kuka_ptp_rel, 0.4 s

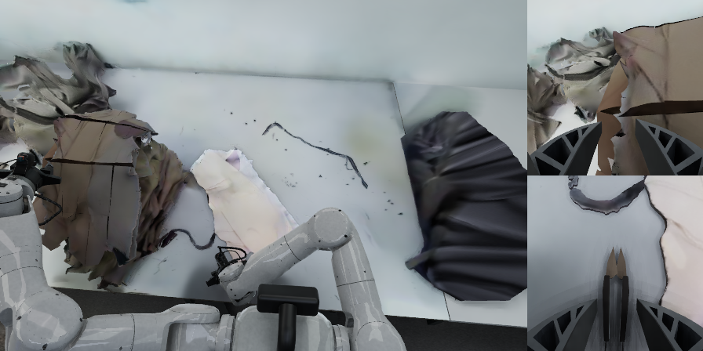R joints 10 -102 -25 -109 151 -9 -63, 253 200 16, 43 31 -85, 58 -82 0, 34. L joints -109 -38 127 -69 -95 20 -29, 402 732 391, 80 34 -50, 16 -92 -35, 39. Camera -95 43 1141, 57 3 -82, 8 -100 1

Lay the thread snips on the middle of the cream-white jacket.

R: PTP_REL {A1 -0.77, A2 0.00, A3 0.19, A4 -0.04, A5 -0.71, A6 -0.43, A7 -1.08}
R: GRIP(28.5)
L: GRIP(39.8)
